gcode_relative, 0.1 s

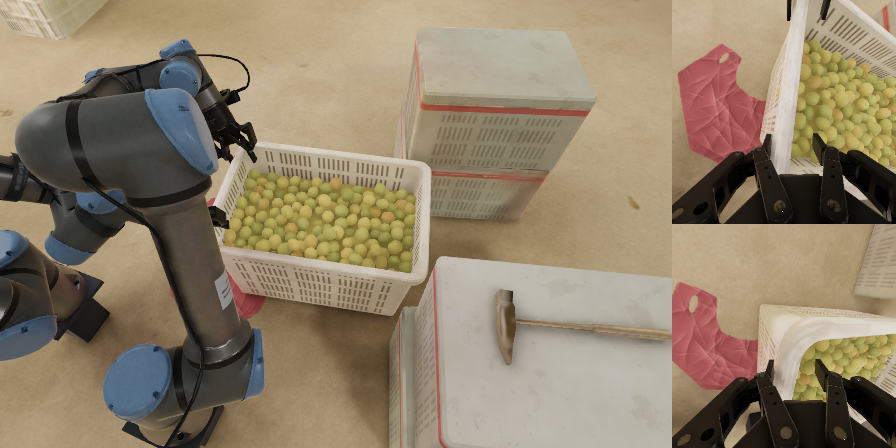R 534 47 278, -1 -47 -89, 52 -76 39, 56. L 329 -46 288, 50 -10 -86, 52 -76 39, 56. Camera 42 -585 1073, 48 32 -82, 56 -83 0

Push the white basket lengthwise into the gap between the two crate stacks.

T1 G91 G1 X0.4 Y-1.7 Z0.7 A-0.3 B-0.5 C0.0 S56.4
T2 G91 G1 X0.1 Y-0.6 Z-0.9 A0.0 B-0.3 C-0.2 S56.2
